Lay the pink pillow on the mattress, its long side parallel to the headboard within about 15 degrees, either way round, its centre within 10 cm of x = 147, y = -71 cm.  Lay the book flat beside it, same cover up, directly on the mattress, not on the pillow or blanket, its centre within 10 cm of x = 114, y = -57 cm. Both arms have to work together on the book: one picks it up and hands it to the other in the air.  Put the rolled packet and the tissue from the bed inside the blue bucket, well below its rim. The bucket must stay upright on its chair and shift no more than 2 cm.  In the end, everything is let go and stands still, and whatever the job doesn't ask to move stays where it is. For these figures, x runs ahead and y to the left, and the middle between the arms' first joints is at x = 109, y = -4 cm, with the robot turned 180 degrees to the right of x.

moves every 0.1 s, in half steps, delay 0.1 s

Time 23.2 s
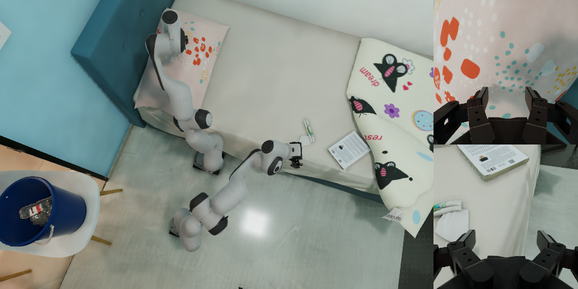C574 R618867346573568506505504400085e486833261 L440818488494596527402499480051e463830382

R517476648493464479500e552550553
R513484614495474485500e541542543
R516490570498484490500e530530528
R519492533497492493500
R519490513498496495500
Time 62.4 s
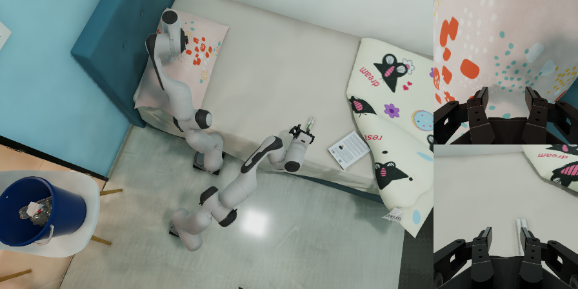C574 R621853375544549575585504447054e496841268 L440818488494596527402499480051e463830382

R517534495498516495536
R516528497498514495527
R516526497496514495517
R515526500497512497508
R512522503497510497500
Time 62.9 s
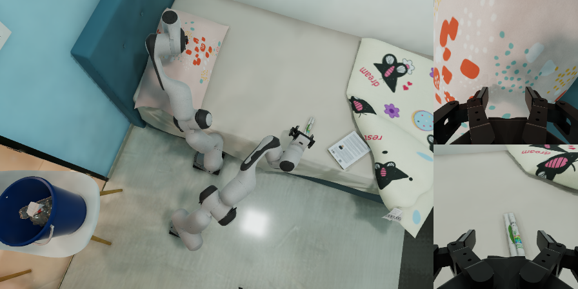C574 R624857374552548571580502440085e496841269 L440818488494596527402499480051e463830382

R513520505497508497500
R514518507498506496500
R514520507498506496500
R515520509498506496500
R512518512497504497500
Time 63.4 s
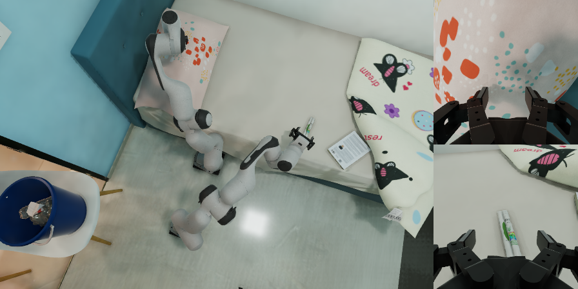C574 R626860372556547568577502436085e495841270 L440818488494596527402499480051e463830382

R511514515
R507508516
R507506516
R506506515
R506506515
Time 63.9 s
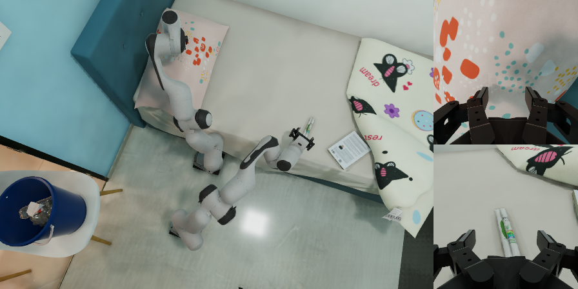C574 R626861372556548567576501435085e496842270 L440818488494596527402499480051e463830382

R508504514
R507502512
R509498509
R509494505
R505494502
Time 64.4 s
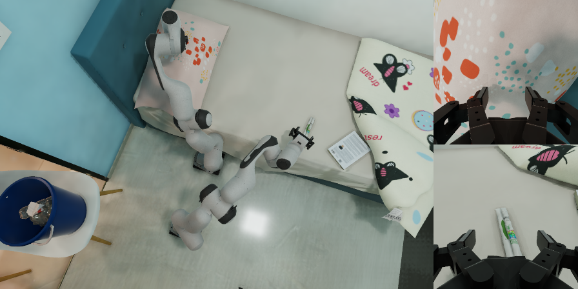C574 R627862374557548567576500435085e496843271 L440818488494596527402499480051e463830382

R503496501
hold
hold
hold
hold
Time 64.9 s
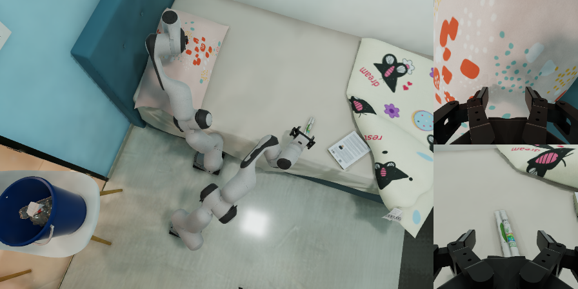C574 R628862374557547567576500435085e497844272 L440818488494596527402499480051e463830382

R514518518500500500487
R530536537500502500487
R542548551500502500490
R548550555
R546542550
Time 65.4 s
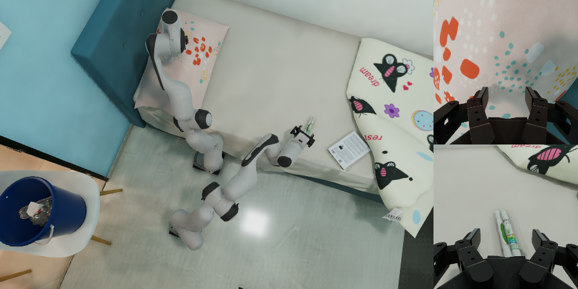C574 R631867379558548566576500434072e500849275 L440818488494596527402499480051e463830382

R540534537
R532524527
R526518519
R518512512
R512510508
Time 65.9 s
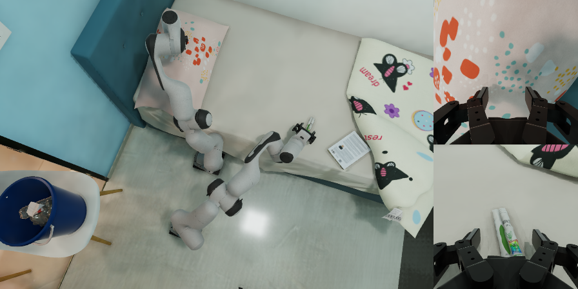C574 R636874385558547566575500434072e506859281 L440818488494596527402499480051e463830382

R509512505
R508514503
R507516501
R507516501
R506510499
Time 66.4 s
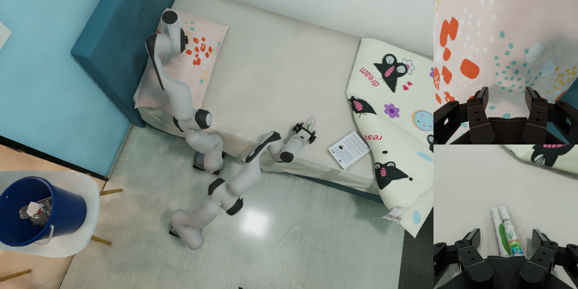C574 R637877386558548566575500434072e507861282 L440818488494596527402499480051e463830382

R504504500
R504506498500502500460
R504506498500502500460
R504506498500502500460
R507508495500502500460
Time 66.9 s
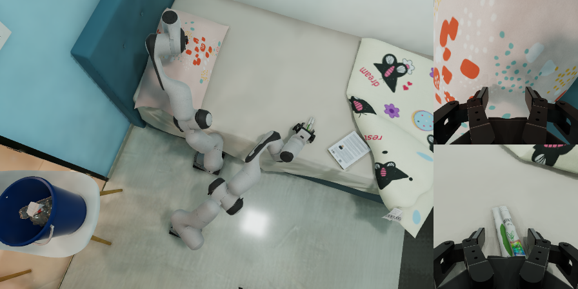C574 R636876387558547567575500434050e507862282 L440818488494596527402499480051e463830382

R509510491500502500460
R510512489498502501460
R509512491498502501469
R509514491498500501476
R508512492498500501476
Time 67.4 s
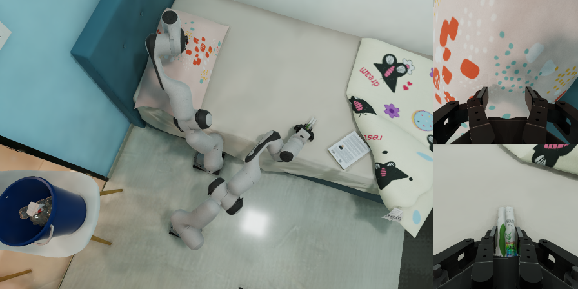C574 R637876387558547567575500434024e507861282 L440818488494596527402499480051e463830382

R508512492498500501476
R508512492
R508512492
R508512492
R508512492
R508512492
R508512492
R508512492
R508512492
R508512492
R508512492
R508512492
R508512492
R503506492e501498497
R495488489499498503490e496486491
R479462487498494505490e486468484
R457426482498488510490e473444475
R427384478498482514490e456414460
R393342471499476518490e437388447
R357314463500472520490e415370432
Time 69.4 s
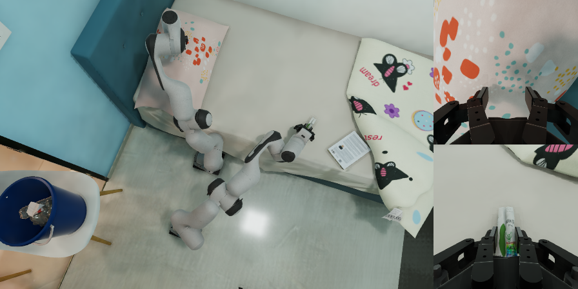C574 R632866385553550568578502437024e503856279 L440818488494596527402499480051e463830382

R323302447501466522490e396358417
R353360454499472518490e412386430
R329364445499468518490e398386418
R297362432499462518490e383388408
R252344415500454520490e359388390
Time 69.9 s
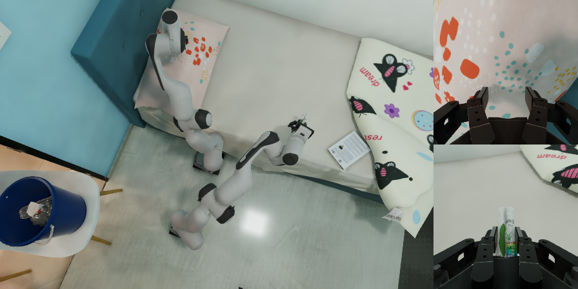C574 R609834378537555575586511450024e491839269 L440818488494596527402499480051e463830382

R297378426500462515490e382410406
R265372409501458513490e365416393
R233376395503452512490e349426381
R285416420502460510490e379446405
R250406401503454507490e360454391
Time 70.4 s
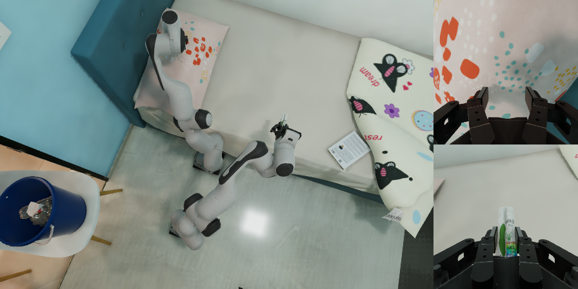C574 R572807362514558581593519470024e473826254 L440818488494596527402499480051e463830382

R313444429504464505490e394470418
R271436407506456504490e376476402
R225428383506446504490e358486386
R270446405507454501490e382492406
R243442384509452500490e367504393
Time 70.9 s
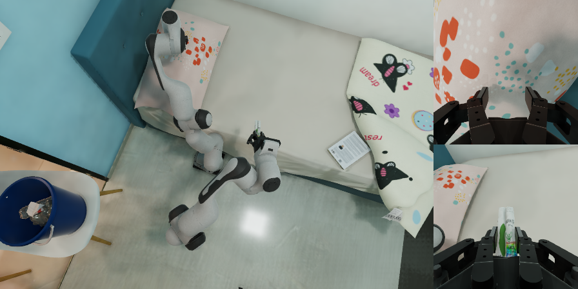C574 R533791343493558581597523492024e454822239 L440818488494596527402499480051e463830382

R311470420508462499490e398506418
R279474401508454499490e390518409
R251478383508448499490e380528402
R295486407508456499490e401526419
R283488390511456495490e394536414
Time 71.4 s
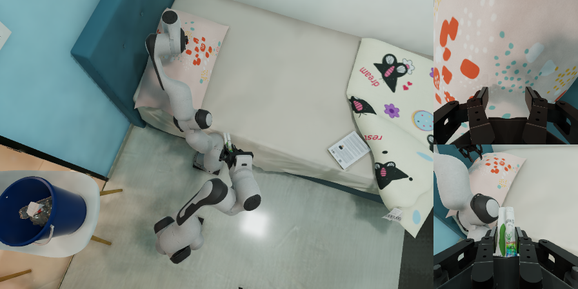C574 R502784326477558578597524511024e440823227 L440818488494596527402499480051e463830382

R281498385511452495490e396544413
R276508380508450494490e398550414
R293514388510452493490e406552421
R326516409510460493490e420548433
R371518437509468496490e441540450
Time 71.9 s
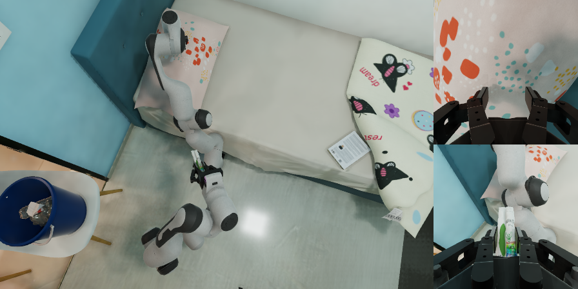C574 R469783305463559572593521532024e426828216 L440818488494596527402499480051e463830382

R413518466508474499490e461528467
R442516487508478499490
R455514498508480499490
R459510501506482499490
R458506499508484499490
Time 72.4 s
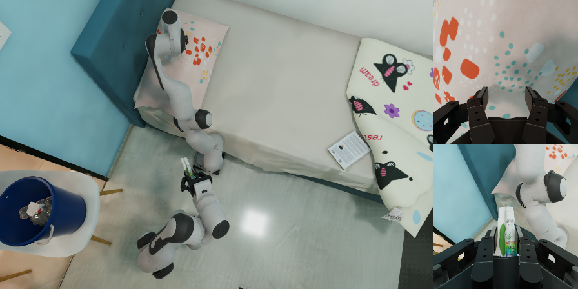C574 R465784302460558571592520535024e422831212 L440818488494596527402499480051e463830382

R457504497508484499490
R463504496506488499490
R472506497504492498490
R482504499
R492504501
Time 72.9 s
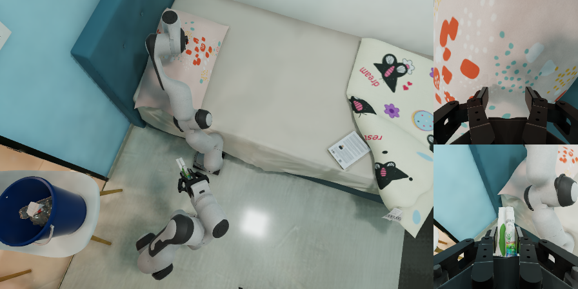C574 R460785301456556570589519542024e421832211 L440818488494596527402499480051e463830382

R499502503
R504500505
R506498504
R506498504
R506496504
R506496504
R506496504
R504496505
R503496503
R503496503
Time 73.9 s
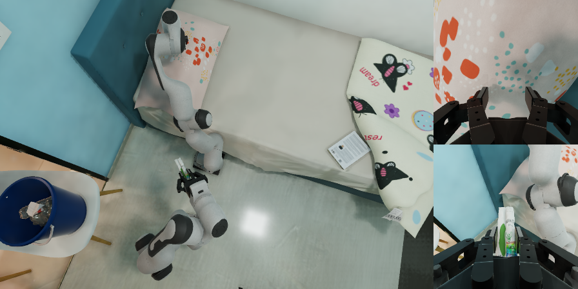C574 R459785302455556570589519542024e420832211 L440818488494596527402499480051e463830382

R503496501
R501496502
hold
R480486504501500497490e497500503
R426456515506494493490e490502507
R336418529512484488490e479506512
R227388531516472482490e464510518
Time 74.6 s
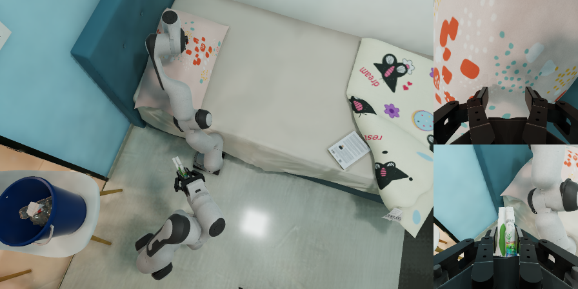C574 R451780304453555570587515547024e419833211 L440818488494596527402499480051e463830382

R274414519511480484490e469510514
R205420500512474482490e458516514
R301450490509482490490e471512508
R207456466510468487490e464516512
R289474469507476490490e474512510
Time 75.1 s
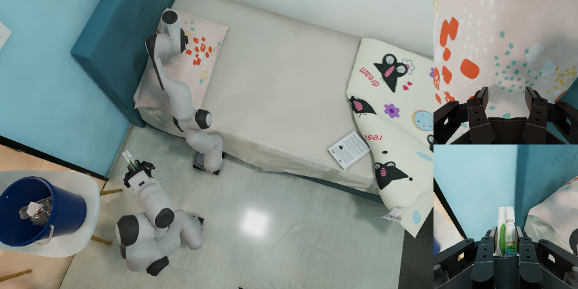C574 R399765306446555564577500564024e413835214 L440818488494596527402499480051e463830382

R186492433506460489490e463518514
R274500445503472492490e472514510
R190530397500458489490e463520514
R283528419499472492490e472514510
R219560369493460488490e464520514
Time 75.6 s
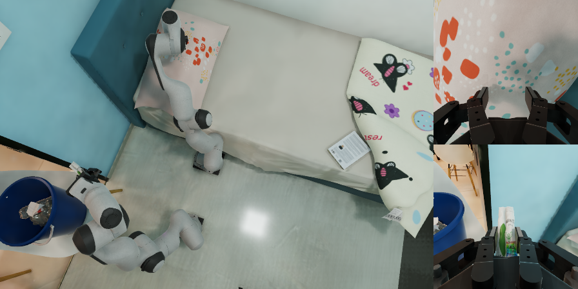C574 R341768291434558547554493584024e406838216 L440818488494596527402499480051e463830382

R308546401494472492490e476514511
R267576354489462490490e471518513
R262598323484456489490e465522511
R323576357488468492490e475516509
R351578367487474490490e475518507
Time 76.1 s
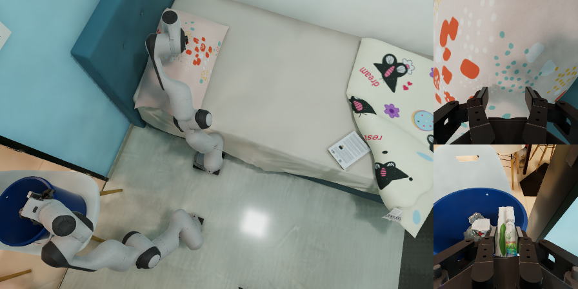C574 R301782266429565525531496595024e401841218 L440818488494596527402499480051e463830382

R403556401490482493490e484512507
R442530434492488497490e492504508
R476510465496496500490
R493500484
R497496488
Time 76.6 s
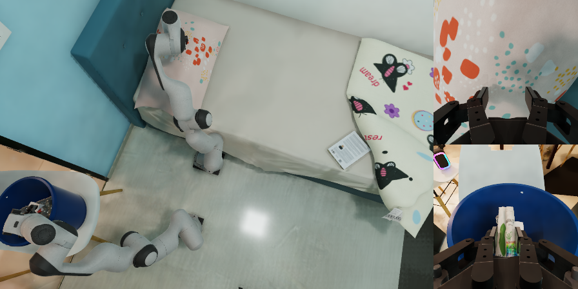C574 R289790255429569518523498597024e399843219 L440818488494596527402499480051e463830382

R497498488
R497498488
R498498490
R499498492
R499498494
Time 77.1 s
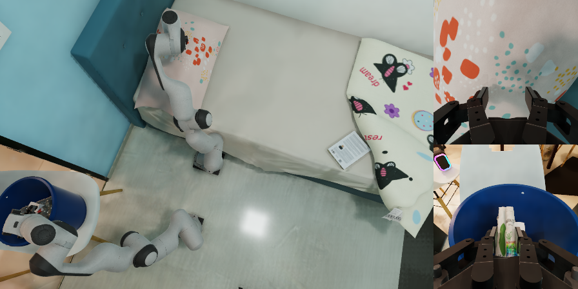C574 R289790254429568517523500597024e399843219 L440818488494596527402499480051e463830382

R500498496
hold
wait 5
R486528504498500496490
R471554508498500495490
R456578515499500492490
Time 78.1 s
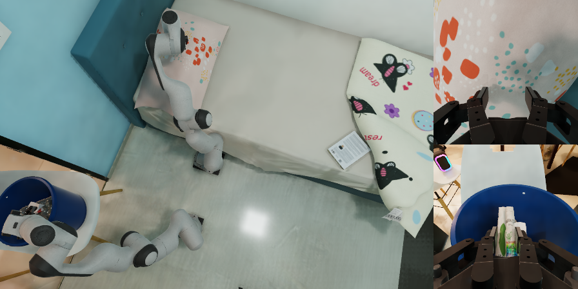C574 R288791254429569516523500597024e398844219 L440818488494596527402499480051e463830382

R463570516499500494490
R460576522501502493490
R457578526501500493490
R454586529501500493490
R464568527
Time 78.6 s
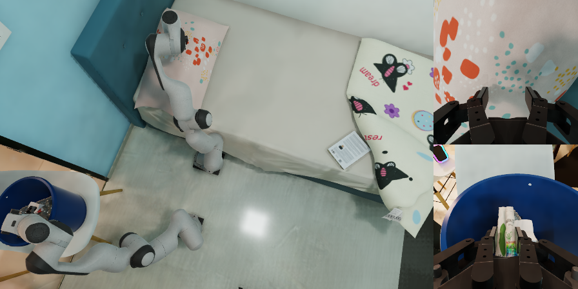C574 R280803254433573514523502597024e394848217 L440818488494596527402499480051e463830382

R466566526503500497490
R469560525503498497490
R470558522
R472556521503498497490
R477550521
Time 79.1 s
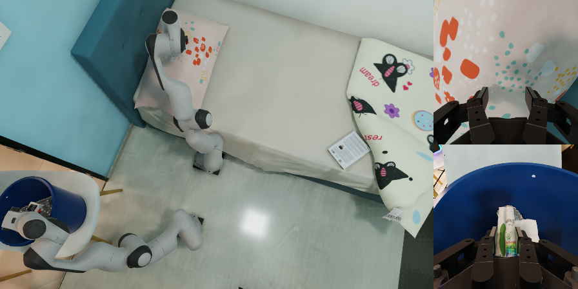C574 R275813257436576514523502597024e391852216 L440818488494596527402499480051e463830382

R482538519
R488532516
R493530514504498498490
R495530513
R497532512
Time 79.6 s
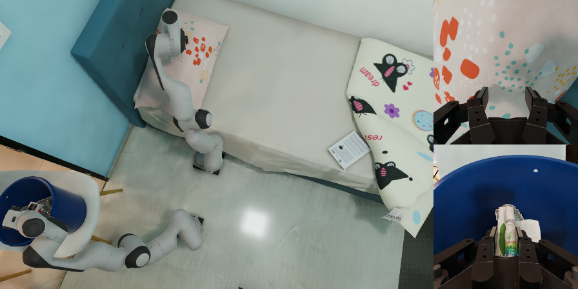C574 R272818258437577514524502597024e389855216 L440818488494596527402499480051e463830382

R497532512
R498534510
R499528507
R500524504
R499518503
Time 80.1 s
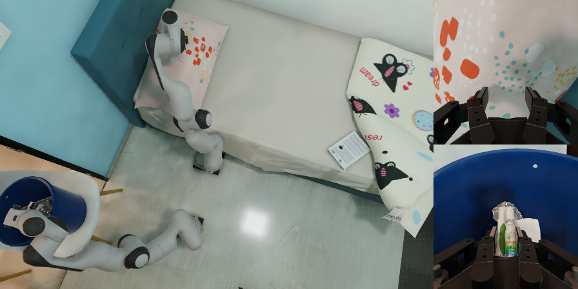C574 R272821259438577514524501597024e388856215 L440818488494596527402499480051e463830382

R502514504
R502512504
R502512504
R500510504
R501508506
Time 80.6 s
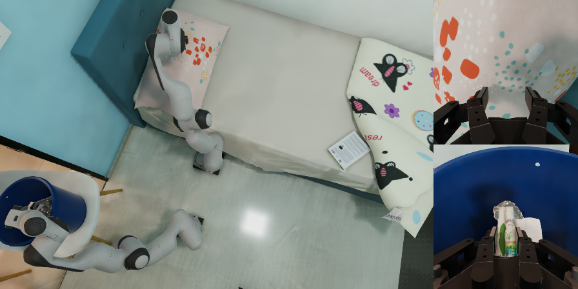C574 R272822258438577514523501597024e388857213 L440818488494596527402499480051e463830382

R502504505
R502500505
R503498503
hold
hold
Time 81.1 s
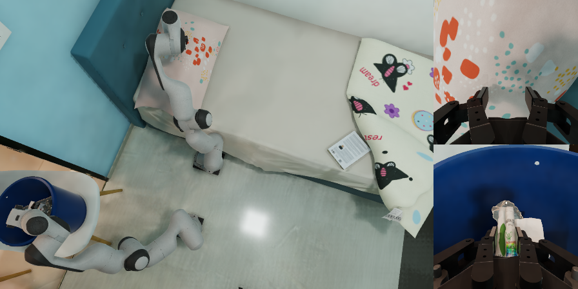C574 R272823259437576514523501597024e388858212 L440818488494596527402499480051e463830382

hold
R500500500501500497527
R500500500499500498527
R500500500499500498527
R500500500499500498519
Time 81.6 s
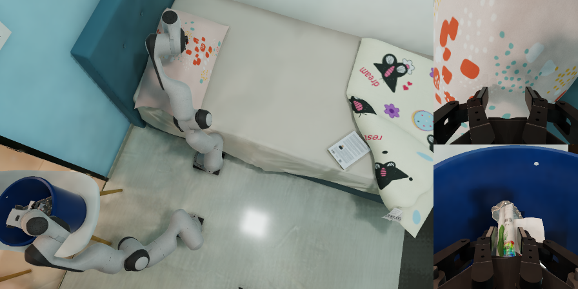C574 R272823259437576515523500597042e388858212 L440818488494596527402499480051e463830382

R500500500499500498509
hold
hold
hold
hold
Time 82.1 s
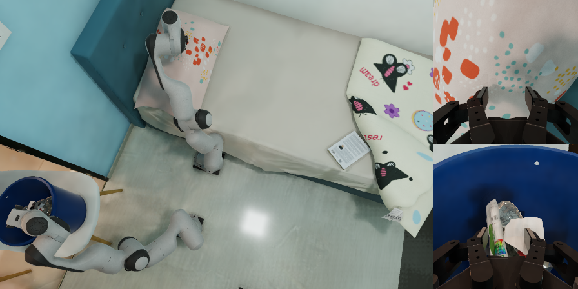C574 R272823259437576514523500597051e388858212 L440818488494596527402499480051e463830382

hold
hold
hold
R501496497
R516460493499500503500
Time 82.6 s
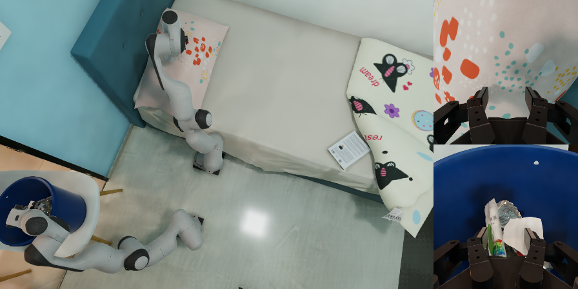C574 R272823260438577515523500597051e388857213 L440818488494596527402499480051e463830382

R532426488501500506500
R546394484500500509500
R554380483500498511500
R555376482500498509500
R552378484500498509500
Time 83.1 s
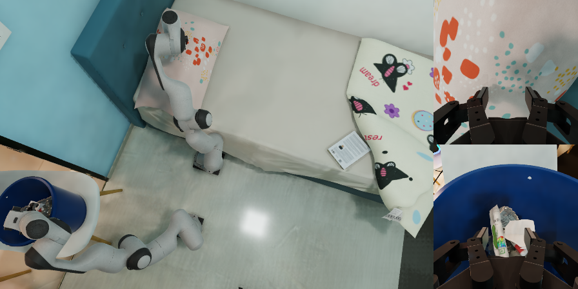C574 R279806257433573516523500597051e392852216 L440818488494596527402499480051e463830382

R535416489
R518454492
R503484497
R492500497
R490506498
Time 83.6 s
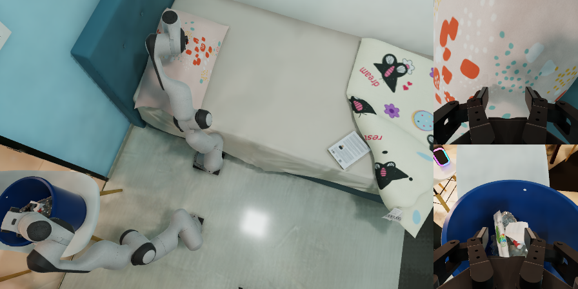C574 R284795256432571516522500597051e396844221 L440818488494596527402499480051e463830382

R493504499
R496502500
hold
hold
hold
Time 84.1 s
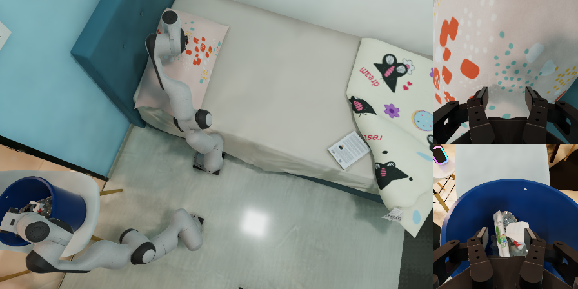C574 R283796256432572516523500597051e396844222 L440818488494596527402499480051e463830382

hold
hold
hold
hold
hold
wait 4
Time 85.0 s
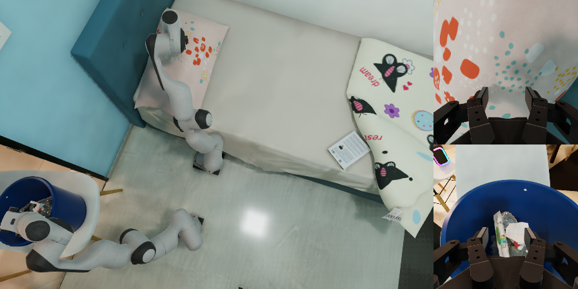C574 R283796256431571515522501598051e396844222 L440818488494596527402499480051e464829382

L506498499e500500500
L523496503501498497500e504498498
L552492508502496495500e507496497
L588488511503494492500e513494494
L623484511505492491500e518490492
L655484508506490489500e522488486
L678486502503486488500e527486482
